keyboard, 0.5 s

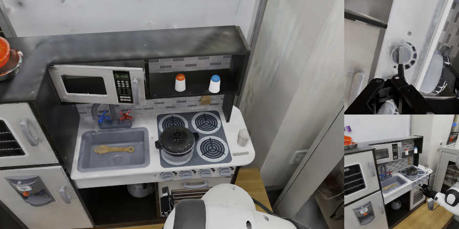R -12 885 446, -15 1 99, -27 -96 -3, 60. Camera 858, 0 74 67, 100 0 0

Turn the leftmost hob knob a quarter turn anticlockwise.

> d3 f15 s1 e3 j4 x1
